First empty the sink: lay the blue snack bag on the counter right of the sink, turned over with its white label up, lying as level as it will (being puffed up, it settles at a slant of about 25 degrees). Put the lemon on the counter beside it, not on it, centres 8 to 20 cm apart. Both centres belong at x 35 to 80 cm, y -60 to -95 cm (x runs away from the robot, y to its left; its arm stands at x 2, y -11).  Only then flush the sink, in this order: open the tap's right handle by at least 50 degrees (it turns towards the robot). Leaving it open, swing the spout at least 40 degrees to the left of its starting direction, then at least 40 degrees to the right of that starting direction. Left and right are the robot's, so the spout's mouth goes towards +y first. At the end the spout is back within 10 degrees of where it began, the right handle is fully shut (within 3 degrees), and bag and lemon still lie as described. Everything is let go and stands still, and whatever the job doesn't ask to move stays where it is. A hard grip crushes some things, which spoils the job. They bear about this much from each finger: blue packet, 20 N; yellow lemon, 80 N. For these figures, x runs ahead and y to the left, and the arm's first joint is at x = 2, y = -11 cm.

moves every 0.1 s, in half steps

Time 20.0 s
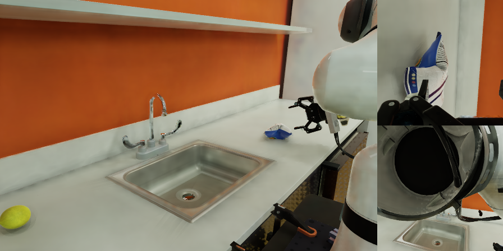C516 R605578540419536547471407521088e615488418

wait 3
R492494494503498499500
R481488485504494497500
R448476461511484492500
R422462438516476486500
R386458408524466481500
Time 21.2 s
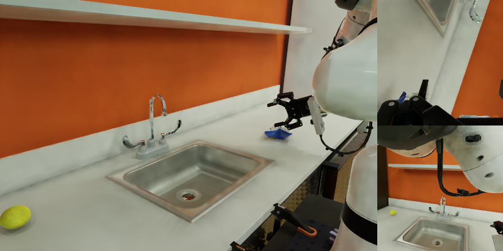C516 R575572520412537530458410488088e605470413

R336498345534454466500
R341498347535454464500
R345498349537454465500
R348496351537454465500
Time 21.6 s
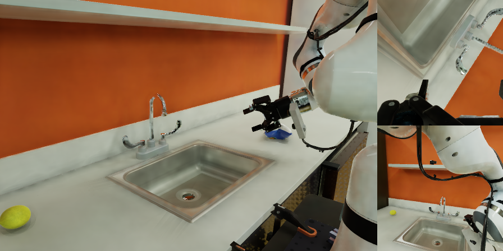C516 R548572499412544516453420462088e594457406

R349496354538454466500
R352494357538454466500
R352492360540454467500
R352490365542456468500
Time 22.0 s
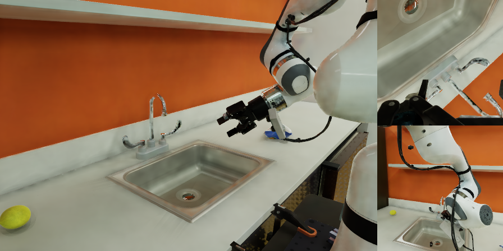C516 R523573477417555503456436437088e583448396

R352488369543456471500
R352486374543456471500
R351486375542456472500
R351486380542456472500
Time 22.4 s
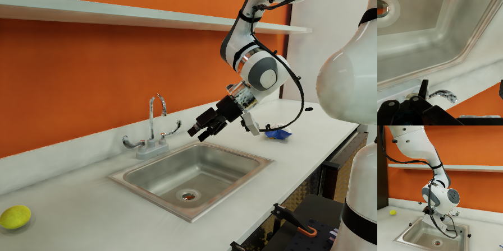C516 R499574455426567494467456417088e572442385

R348484381543456475500
R344484385543456475500
R342484389542456477500
R341484395541456479500
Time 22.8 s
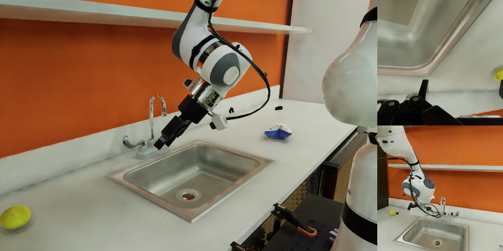C516 R476574434438578492485477404088e563439377

R340486401538456480500
R347486416535462480500
R348486433529468484500
R355490445524474488500
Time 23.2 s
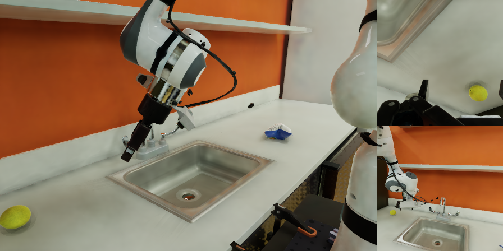C516 R457572417450586493507497400088e555440372

R363496454521478491500
R373500462518480492500
R379500467516482491500
R381500468516484491500
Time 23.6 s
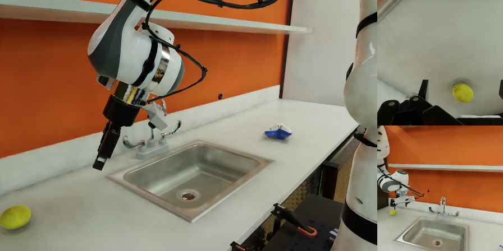C516 R445572408456590495521505402088e549442372

R380498466516484491500
R375500458518484492500
R371502454519482490500
R367514447520478488500
